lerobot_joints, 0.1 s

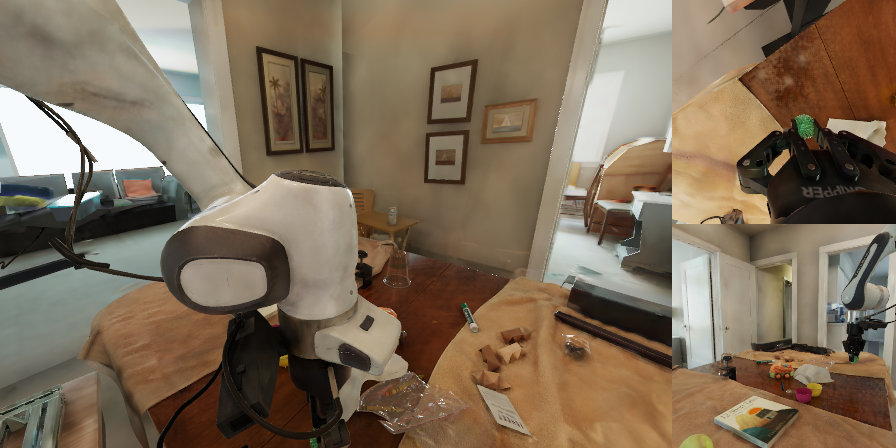R joints -25 5 -8 -146 2 152 -10, 384 -249 102, 0 0 -100, 41 91 1, 28. Camera 232 -455 476, 63 72 -29, 75 -66 -1
{"j1.pos": -25.0, "j2.pos": 4.8, "j3.pos": -7.9, "j4.pos": -145.9, "j5.pos": 2.4, "j6.pos": 151.7, "j7.pos": -10.4, "grip.pos": 32}

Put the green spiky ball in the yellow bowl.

{"j1.pos": -24.4, "j2.pos": 4.0, "j3.pos": -8.5, "j4.pos": -146.4, "j5.pos": 2.3, "j6.pos": 151.3, "j7.pos": -10.0, "grip.pos": 0}
